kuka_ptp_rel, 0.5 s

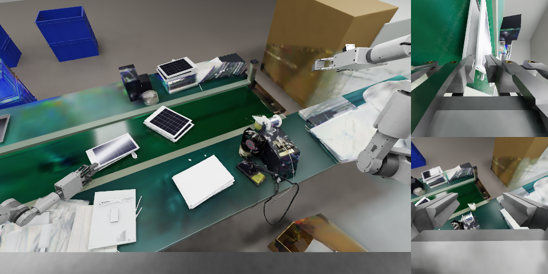R joints 140 -73 -63 -107 8 111 -5, 754 -442 552, 76 1 -65, -1 -100 -2, 74. L joints 62 59 -166 23 -91 48 69, 638 581 40, 87 -27 -40, 38 -13 92, 17. Torso joints 121. Base. Camera 106 0 947, 63 0 -77, 0 -100 0

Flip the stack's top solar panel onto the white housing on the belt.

R: PTP_REL {A1 -6.49, A2 -2.22, A3 0.75, A4 0.06, A5 0.72, A6 -6.87, A7 0.24}
L: PTP_REL {A1 1.98, A2 9.71, A3 1.07, A4 -20.22, A5 10.68, A6 -4.00, A7 -17.09}
L: GRIP(22.1)
SET_torso({t1 49.7})
